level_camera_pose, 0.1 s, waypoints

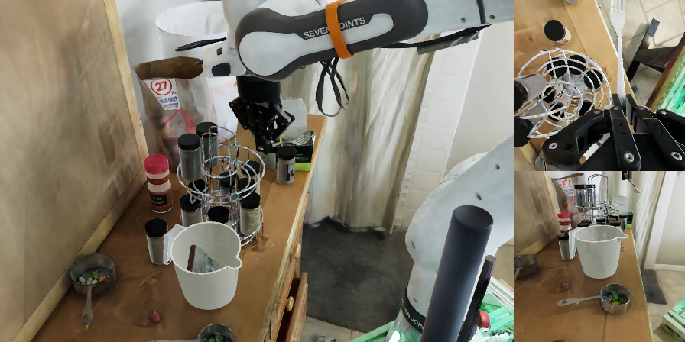R 12 543 832, 7 100 6, 78 -2 -62, 11. Camera 797, 0 59 81, 100 0 0
R503636458507600506578498438011

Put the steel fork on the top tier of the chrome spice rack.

R489637437506599514592500462001
